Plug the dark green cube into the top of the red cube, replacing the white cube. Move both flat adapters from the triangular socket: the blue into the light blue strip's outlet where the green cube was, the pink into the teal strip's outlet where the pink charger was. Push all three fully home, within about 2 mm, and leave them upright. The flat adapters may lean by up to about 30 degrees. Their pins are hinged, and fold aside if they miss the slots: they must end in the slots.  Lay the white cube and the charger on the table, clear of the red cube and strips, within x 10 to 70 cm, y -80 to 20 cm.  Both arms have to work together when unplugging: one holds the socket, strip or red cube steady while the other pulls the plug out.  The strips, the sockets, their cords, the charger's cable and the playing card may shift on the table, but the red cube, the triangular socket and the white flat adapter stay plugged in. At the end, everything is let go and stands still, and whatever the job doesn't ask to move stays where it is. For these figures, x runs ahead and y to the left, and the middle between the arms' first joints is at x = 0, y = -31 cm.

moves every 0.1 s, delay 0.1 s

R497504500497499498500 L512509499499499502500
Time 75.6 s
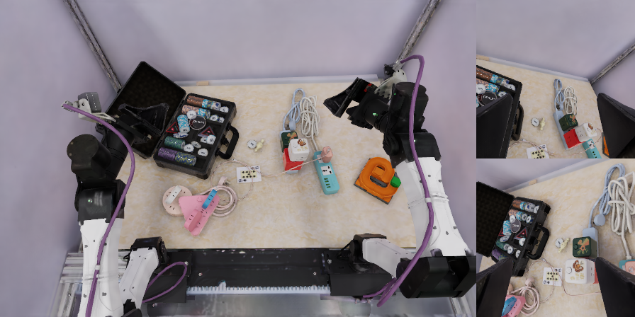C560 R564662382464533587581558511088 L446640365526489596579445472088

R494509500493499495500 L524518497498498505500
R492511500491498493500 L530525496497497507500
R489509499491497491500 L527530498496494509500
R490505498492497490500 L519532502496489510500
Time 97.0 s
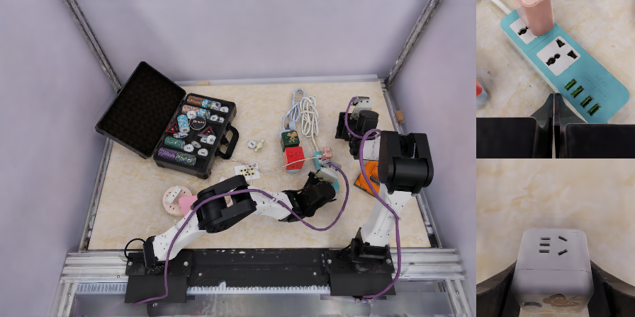C560 R597740418505548587600502493058 L565742364547537580584506447000

R498497502505499499490 L511469503503502492500
R499497502505499499490 L511469503503502492500
R500496502505499499490 L510470503503502493500
R500496503504499499490 L509474503502501494500
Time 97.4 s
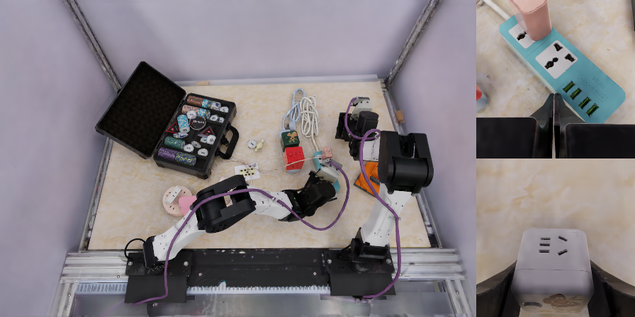C560 R597740418505547588600502493058 L566739364549535580584505446000

R499496503 L506484502501501496500
R499497503 L503495502
R500497502 L499505500
R501497501 L498508500
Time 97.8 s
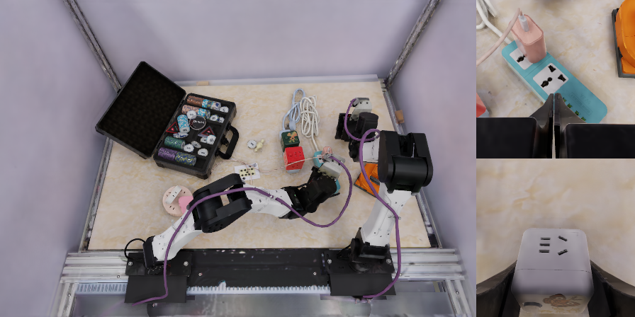C560 R596740419505545589600501494058 L569732365552530580583501445000

R501497501 L498508499
R500497501 L498508499
R500497501 L498508499
R500497501 L498507499
R501497501 L498507499
R501497501 L498507499
R500497501 L499507499
R500497501 L499506499
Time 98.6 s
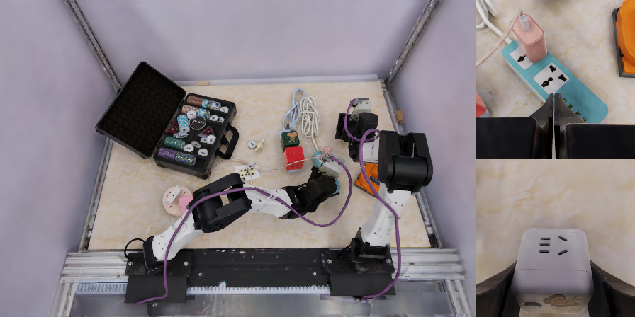C560 R596740419504545589600501495058 L569732365552531580583501445000

R500497501 L499506500
R501498501 L499505500
R501498501 L500505500
R500497501 L500504500
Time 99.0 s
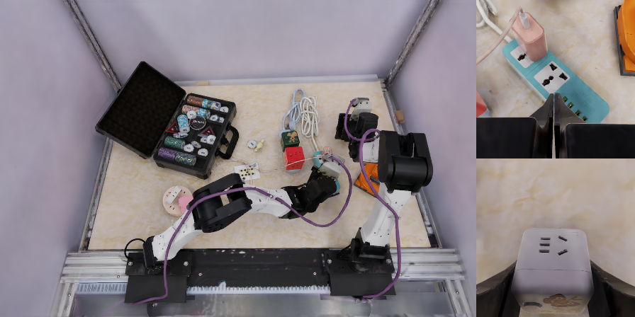C560 R596740419504545589600501495058 L568732365552531579583502445000

R500498501 L500504500
R500498501500500500525 L505505510501499500500
R501498501500501500525 L511505520
R500498501500500500524 L514505524
L511504524502499500500
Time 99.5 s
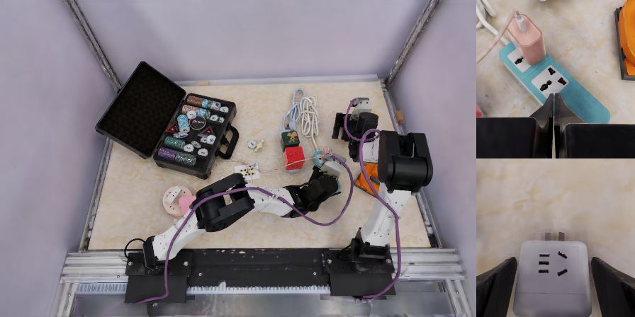C560 R596740419504544590600501495081 L571734368551531580584502445000

R501486496493499500500 L506506515
R500471493488498500500 L505507506
R500467493486498500500 L503507501
R498460490483497499500 L504506500
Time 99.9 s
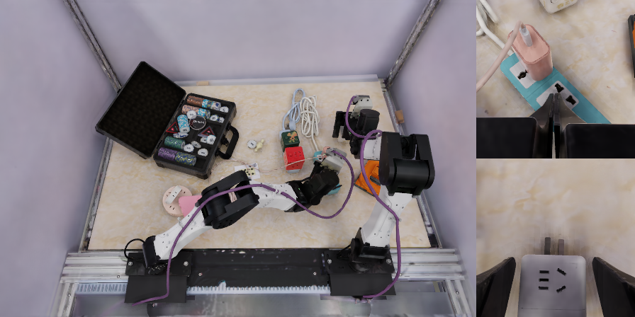C560 R596735419504548588600501495082 L572737373550531581585503447000

R496470481477496499500 L503509499
R490485469469495500500 L503509499
R486490461466495500500 L502508499
R479496453464495500494 L501508499
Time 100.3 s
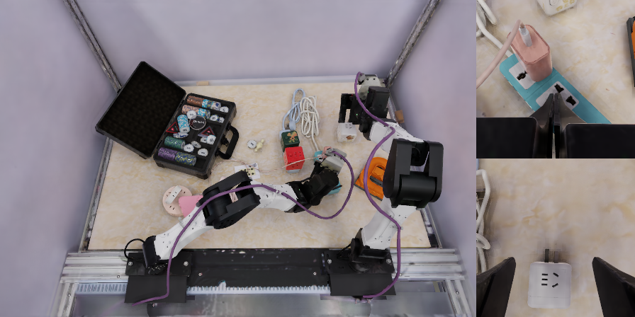C560 R597719420503556582600498497082 L572737373550529582585502447000

R472500448463495500494 L501508498
R467503445463494499492 L501508498
R469503443464495498500 L501509498
R473503444465496497494 L500508498
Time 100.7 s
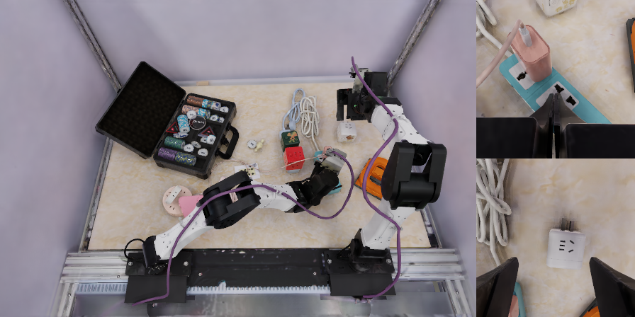C560 R590713412498575566600499504075 L573737374550528582585502447000

R475505444464496497500 L499508498
R475508444463497497495 L498508498
R475512444462497497500 L498508498
R482516450467499497500 L498508498
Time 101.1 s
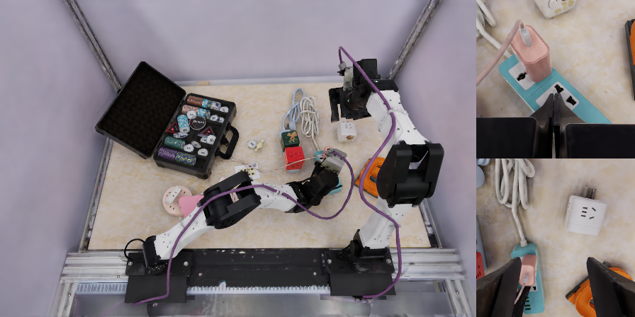C560 R581708404496587549599498511069 L573737374551528582585501447000

R485519452469499497495 L498508498
R488520456472500497495 L498508498
R489519462475500497500 L498508499
R490519467478500497500 L498507499
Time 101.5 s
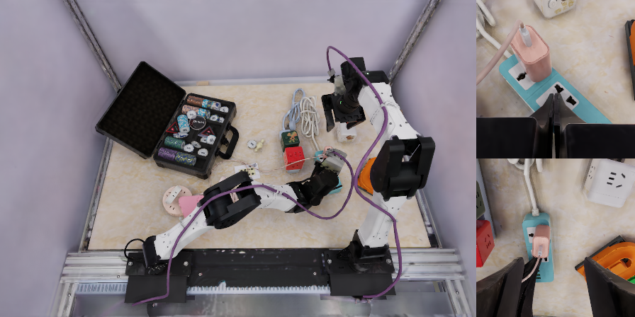C560 R576710395496595530599500514064 L573737374551527582585501447000

R492519471480500497500 L498508499
R494517474483501497500 L498508498
R494516477484501497500 L498508498
R494515478485500497500 L498508498
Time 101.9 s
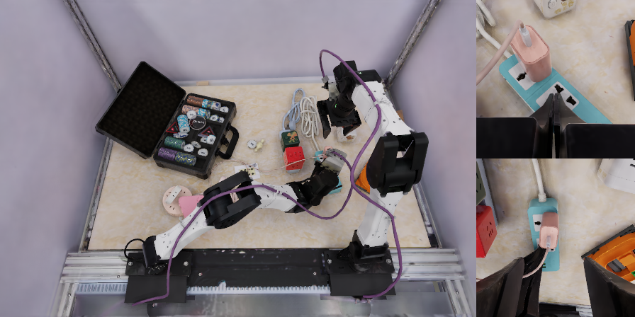C560 R574713391496598520599501515064 L573737374551527582585501447000

R494515478486500497500 L498508498
R495515479486500497500 L498507498
R496513480487500497500 L498508498
R497513481487501497500 L498508498
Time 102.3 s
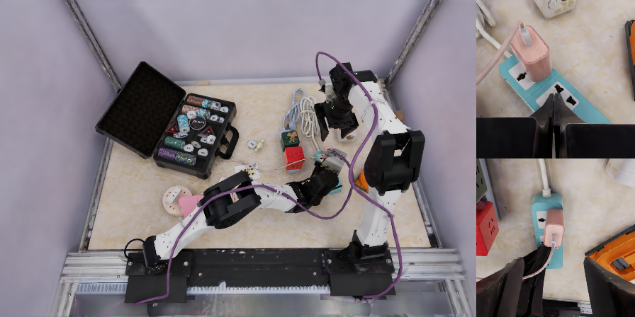C560 R572715390497599516599501516064 L573737374551527582585501447000

R498511482488501497500 L498507498
R499509483489501497500 L498508499
R499507484490501497500 L498508499
R499507484491501497500 L498508499
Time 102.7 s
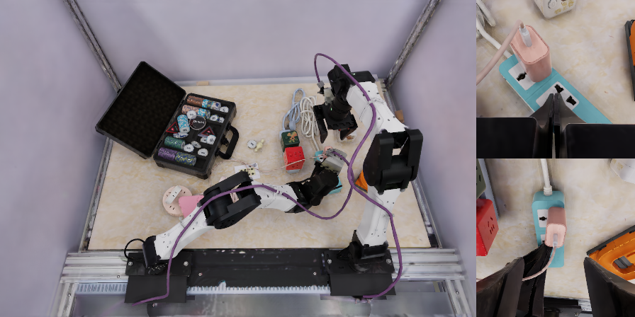C560 R572716389497599513599501516064 L573737374551527582585501447000

R499507485491501497500 L498507498
R501505488493501498500 L498507498
R502502491495501499500 L498507498
R502500496 L498508498
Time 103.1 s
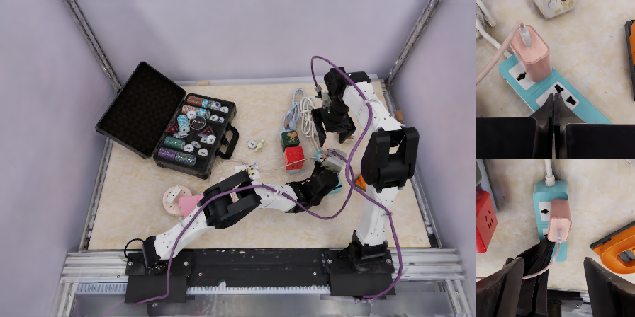C560 R571718385499600506599500515064 L573737374551527582585501447000

R501498499 L498507498
R501498501 L498507498
R501499502 L498507498
R501499502 L498507498
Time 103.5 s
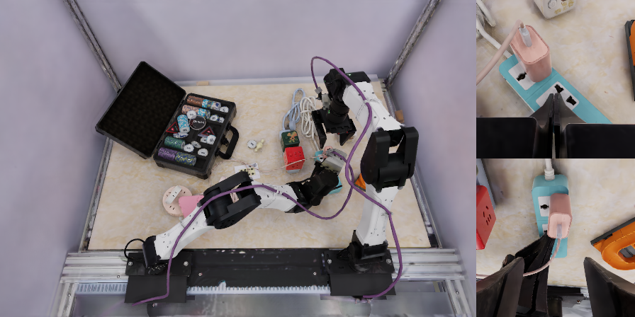C560 R572718385499600504599500515064 L573737374551527582585501447000

L498507498
R501499502 L498507499
L498507499
R503510500499498500500 L495516497497501504500
R506520499496497499500 L492524495496501507500
R506529498496496499500 L489533493495501510500
R506538496495496499500 L486541491494502512500
R505541495496497499500 L483549490493502515500
R503539498498497500500 L480556489492502517500
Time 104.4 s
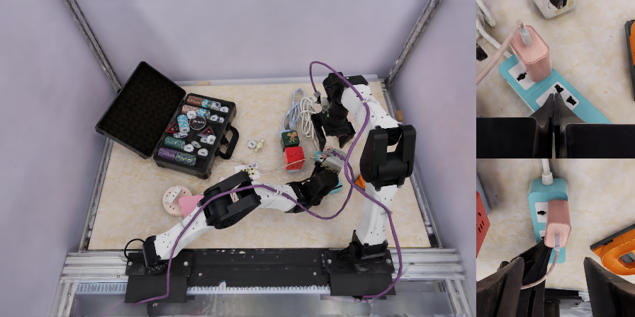C560 R573723384500600501599500517064 L573737374551527582585501447000

R501538501 L480556488492502517500
R501538502 L480555488492502517500
R501529501 L480555488492502517500
R500520501 L480555489492502517500
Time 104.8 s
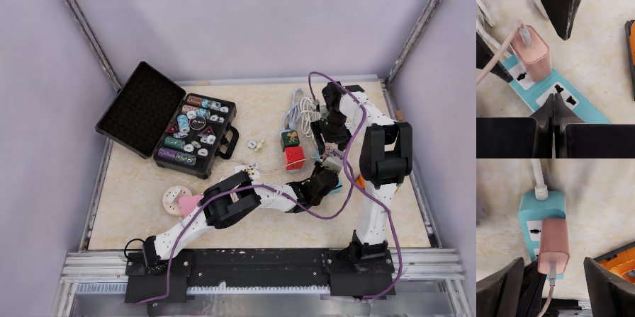C560 R574733384500600500599500517064 L573737374551527582585501447000

R500511500 L480555489492502517500
R500508499 L480555488492502517500
R501508497 L480555488492502517500
R501508496 L480555488492502517500
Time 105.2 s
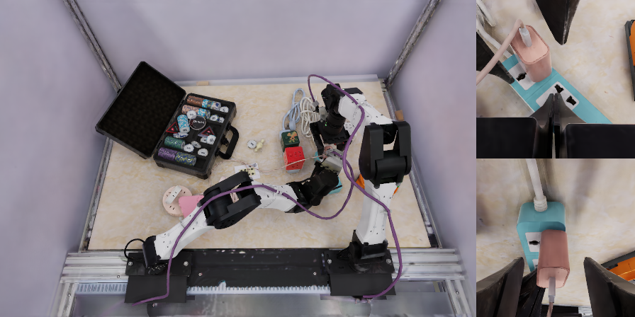C560 R573735385500600502599500517064 L573737374551527582585501447000

R501507496498498500460 L480555489492502517500
R500505497499499500460 L480555489492502517500
R500503498499500500460 L480555489492502517500
R501502499500500499472 L480555488492502517500
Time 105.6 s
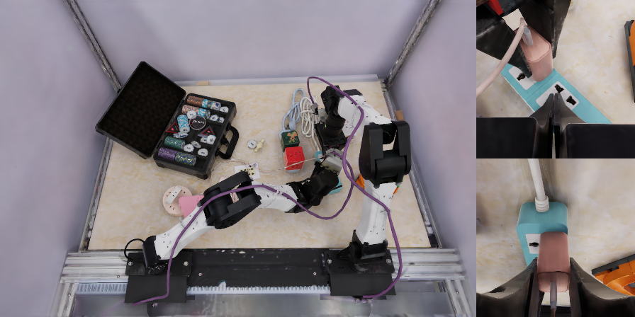C560 R573736384500600500598500518028 L573737374551527582585501447000

R501502499500500499473 L480555488492502517500
R501502499500500499473 L480555488492502517500
R501494499 L480555489492502517500
R501487499 L480555489492502517500
R501481499 L480555489492502517500
R501477500 L480555488492502517500
R500474501 L480555488492502517500
R500474501 L480555488492502517500
